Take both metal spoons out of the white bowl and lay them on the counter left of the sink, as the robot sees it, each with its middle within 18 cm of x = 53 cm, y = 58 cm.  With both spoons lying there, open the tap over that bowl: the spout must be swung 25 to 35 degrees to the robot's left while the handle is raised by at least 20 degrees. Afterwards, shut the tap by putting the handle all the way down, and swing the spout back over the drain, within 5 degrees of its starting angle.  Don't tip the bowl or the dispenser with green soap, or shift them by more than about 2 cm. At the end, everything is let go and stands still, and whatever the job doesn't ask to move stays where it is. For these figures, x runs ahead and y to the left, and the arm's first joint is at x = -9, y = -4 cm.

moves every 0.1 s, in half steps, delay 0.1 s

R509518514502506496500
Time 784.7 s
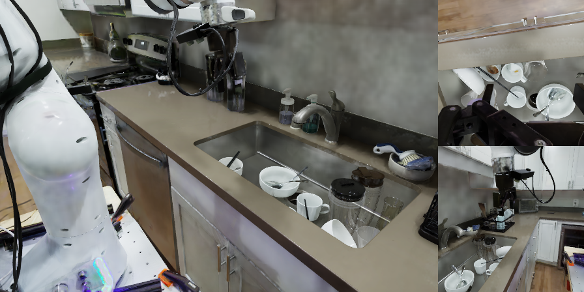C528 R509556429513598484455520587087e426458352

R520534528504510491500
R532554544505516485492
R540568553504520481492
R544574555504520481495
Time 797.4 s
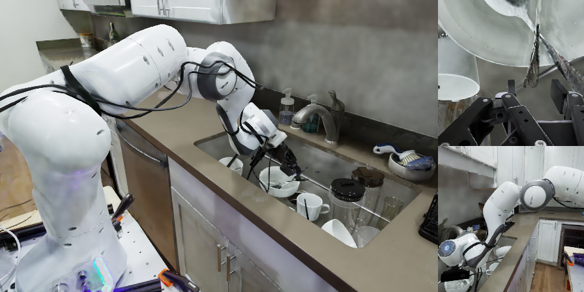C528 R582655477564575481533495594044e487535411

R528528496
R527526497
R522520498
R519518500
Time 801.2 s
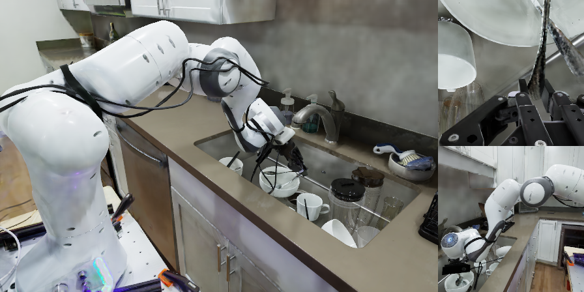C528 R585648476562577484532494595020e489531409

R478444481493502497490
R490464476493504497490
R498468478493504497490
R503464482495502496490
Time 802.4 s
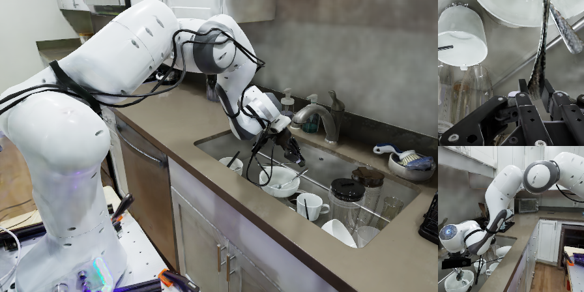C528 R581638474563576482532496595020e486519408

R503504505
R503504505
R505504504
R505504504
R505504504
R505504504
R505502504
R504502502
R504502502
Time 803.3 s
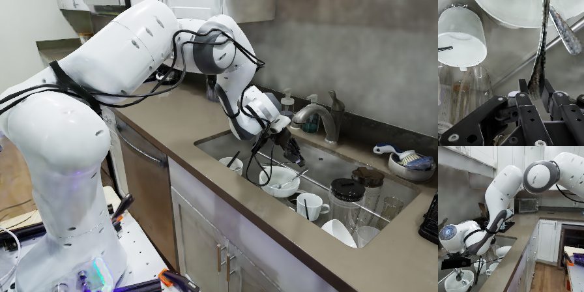C528 R581638474563576482532496595020e486519408

hold
hold
hold
hold
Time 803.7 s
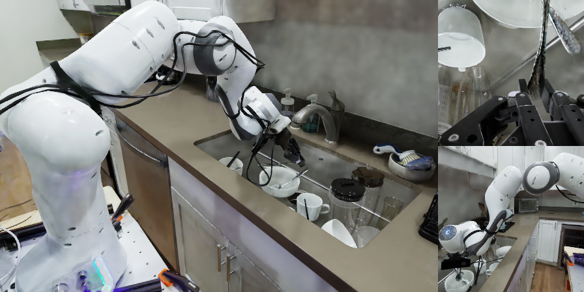C528 R582639474563576482532496595020e486519408

hold
R486480511
R470460524501500502490
R446428541
R425402554502502503490
R412384560
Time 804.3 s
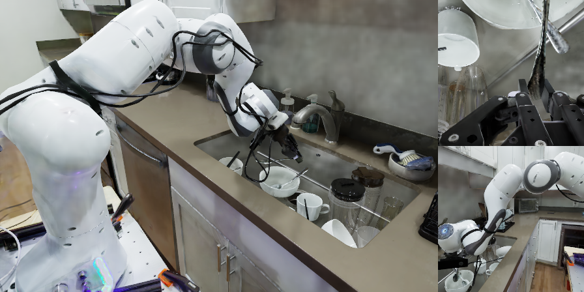C528 R579634479563576483532494595020e485518409

R400378556502502506490
R393384551501502509490
R388392547499500510490
R395414540497500511490
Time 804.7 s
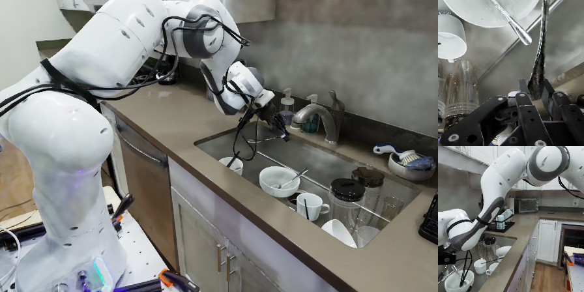C528 R566615494563576485533491594020e478509411

R401432534497500511490
R408448530497500511490
R433468514498500508490
R432474517499500510490
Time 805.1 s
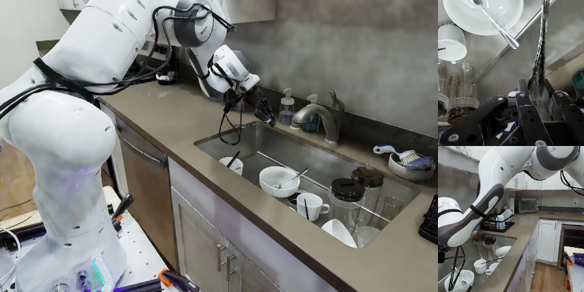C528 R555607501562577485533491594020e473504412

R429478523500500512490
R417474533503500512490
R432476527502500511490
R429480530502502511490
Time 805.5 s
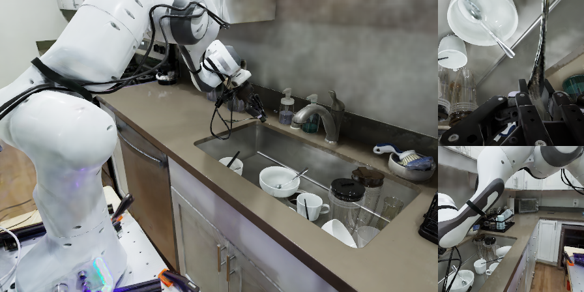C528 R547605506560579487533490594020e470503413

R425486535503502512490
R418490542505502511490
R434494534504502510490
R431498536504504510490
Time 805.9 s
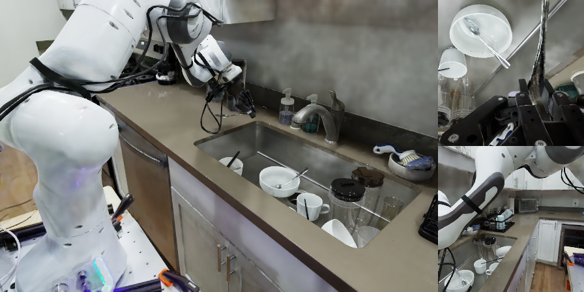C528 R537603513557581489533490594020e467502414

R428504540505504511490
R420508550505504511490
R436510540504504510490
R433512544505504508490
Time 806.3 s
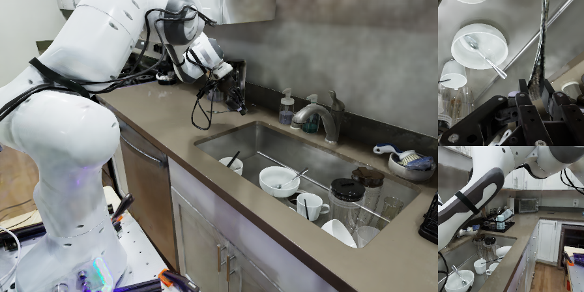C528 R527602518555583490534489593020e464503416

R428512548506504510490
R420512553507504512490
R437510542504504510490
R433510544504504510490
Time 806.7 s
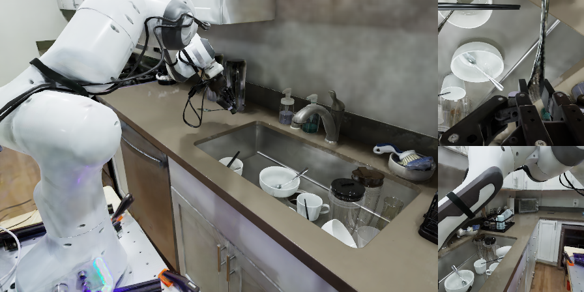C528 R518603525553585493534487593020e461506419

R429510549505504511490
R417512557506504513490
R434510546505504511490
R434522546505504508490
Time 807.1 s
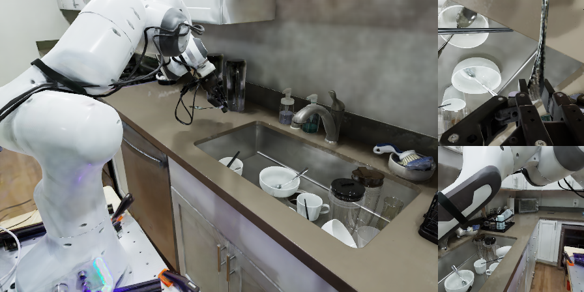C528 R509604531550586494535486592020e458510422

R434532549506504510490
R440534543504504510490
R450550536503502508490
R463558531502502506490
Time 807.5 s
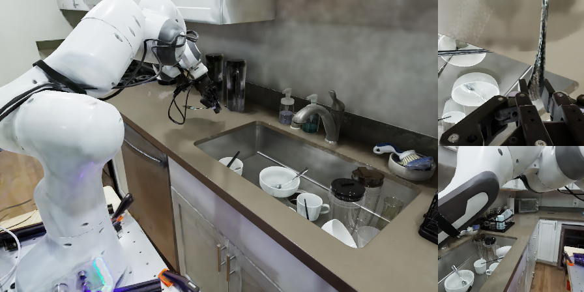C528 R500608538548588496536484592020e455517425

R471560525502502506490
R479556520502502506490
R483546518
R486536516
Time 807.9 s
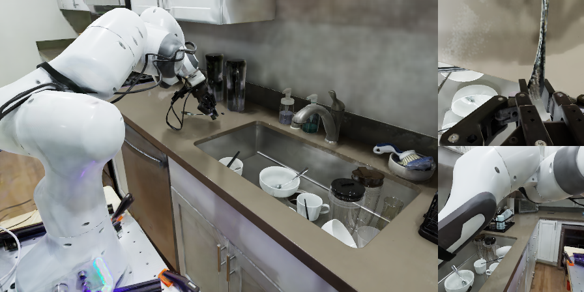C528 R498616539547588495537485592020e454524427

R485524514
R485520514
R484516512
R486518511
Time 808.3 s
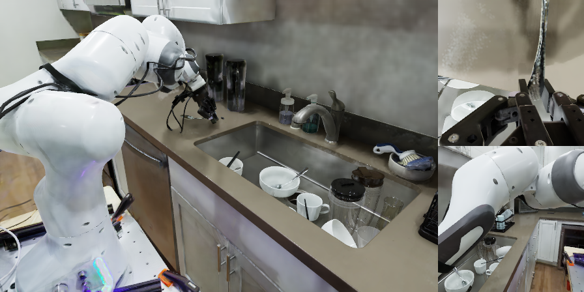C528 R498621540547588495537485592020e453528428

R486518511
R488520510
R488514510
R488510510
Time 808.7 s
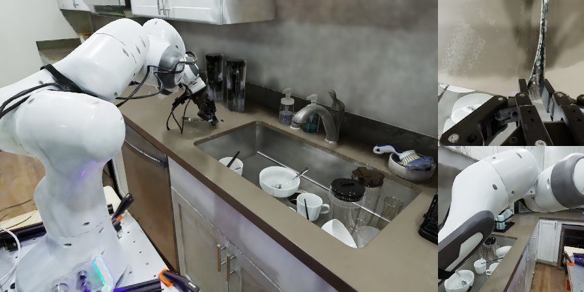C528 R498623540546588495538486592020e453530429

R488504510
R487500513503500501524
R487500513503500501524
R488500510504500502523
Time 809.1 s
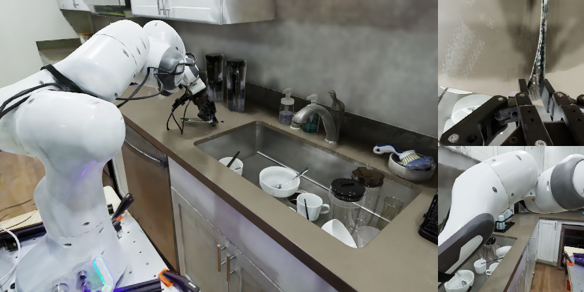C528 R498624540546588495538486592024e453531429

R488502507502500503515
R493502507501500502506
R499502506
hold
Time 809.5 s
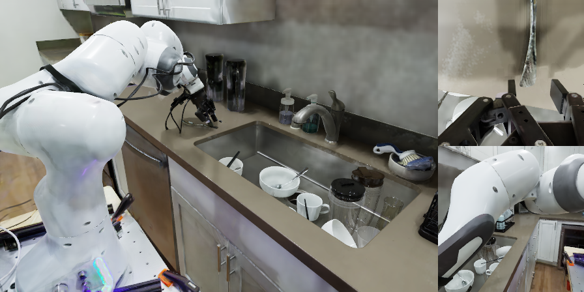C528 R496624541546589495538485591044e452532429

hold
hold
hold
hold
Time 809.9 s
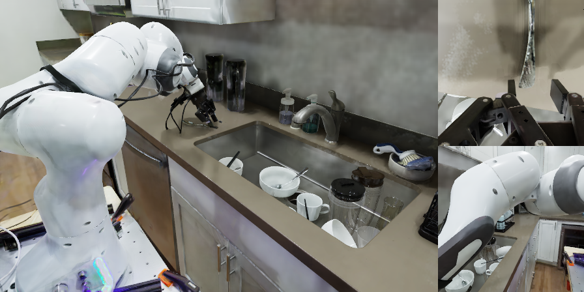C528 R496624541546589495539485591044e451533429

hold
hold
hold
hold
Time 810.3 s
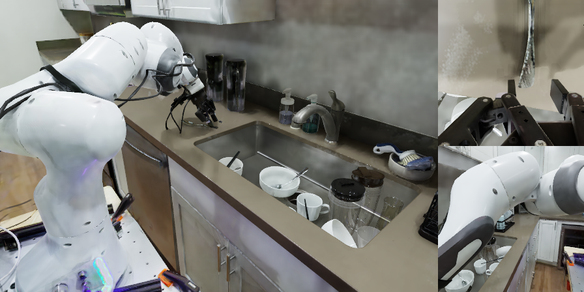C528 R496624541546589495538485591044e452532429

hold
R505470497
R510440494
R530416469496494498500
R548400444491488496500
R559422418485482495500
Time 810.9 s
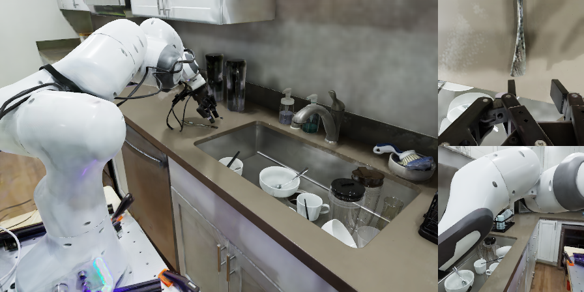C528 R499618542547588497536484592044e453529428

R563448401481476493500
R564474391479472489500
R544488408484476489500
R540492409484476489500
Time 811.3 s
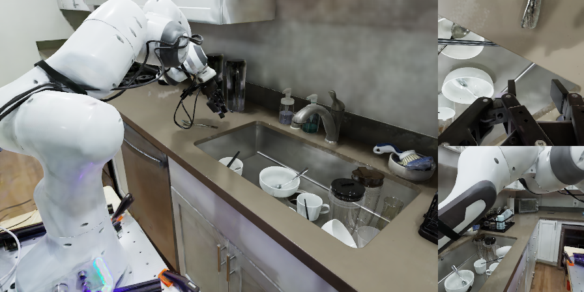C528 R509611534548588496527490596044e458516424

R541488408483472487500
R550484403482468486500
R539484419485474488500
R541486415484474489500
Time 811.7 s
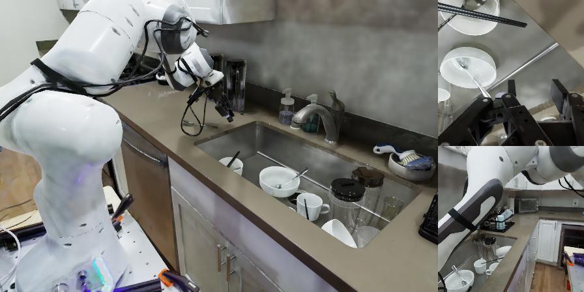C528 R517612525552585496515496599044e461508420

R542488412483470487500
R545490410483468487500
R549494405483468487500
R552498403484470489500
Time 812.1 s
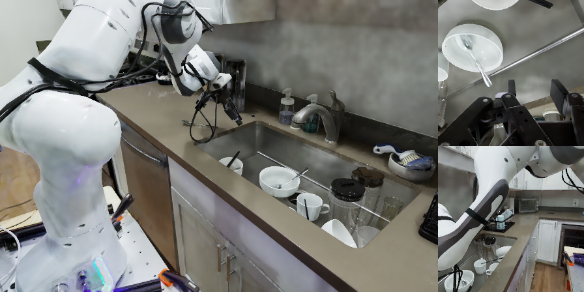C528 R526613516557582496503503600044e463502416

R551500401484470489500
R548508404484470489500
R545514406485470491500
R542520410485472491500
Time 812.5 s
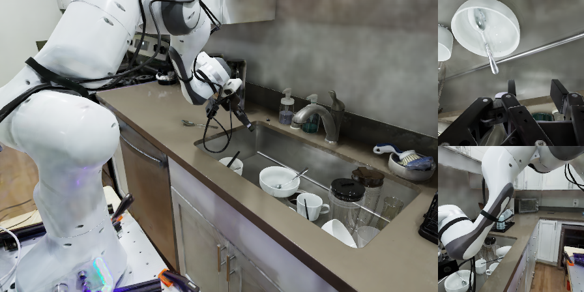C528 R538616503562579498489512599044e467498412

R525512427489478493500
R528518435489476493500
R535522443489474493500
R544530442486472492500
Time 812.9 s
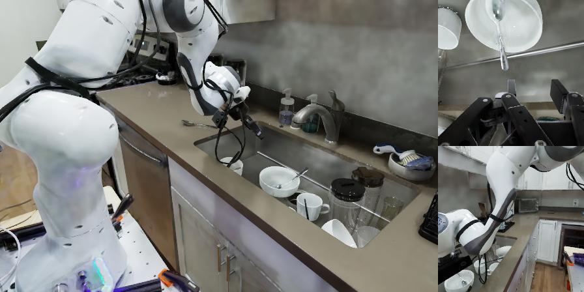C528 R544620496564577499481517597044e469498410

R533526451490478495500
R539538464492484498500
R545546474494488499500
R557556481497490499500
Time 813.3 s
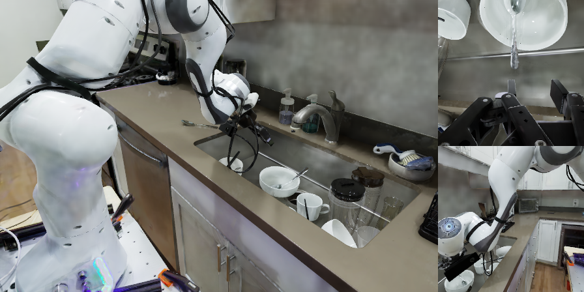C528 R553625488566575500474523594044e473500409

R549546491499492498500
R555550501499492498500
R559554510501492497500
R564556516501492497500
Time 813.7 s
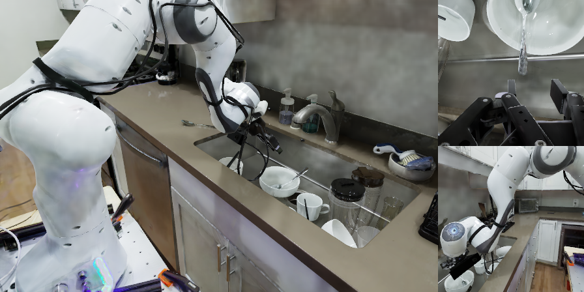C528 R561631486566576500473523593044e477506410

R556552514501494497500
R552548515502494499500
R546542516
R538536516
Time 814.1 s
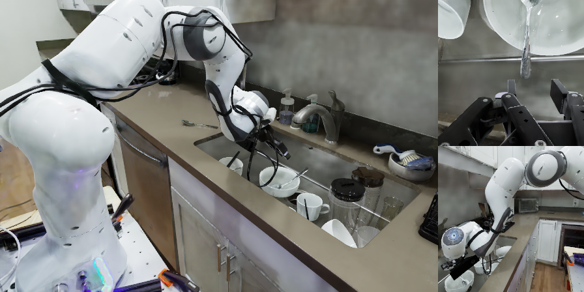C528 R569637487566575500473524593044e481514411

R533532515
R526530512
R519526512
R515524509
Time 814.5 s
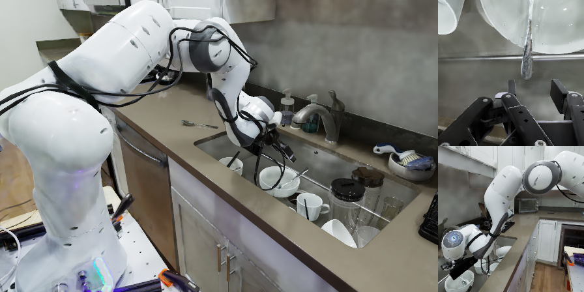C528 R575642488567574501472524593044e483520411

R513522509
R511520507
R510520508
R507518507
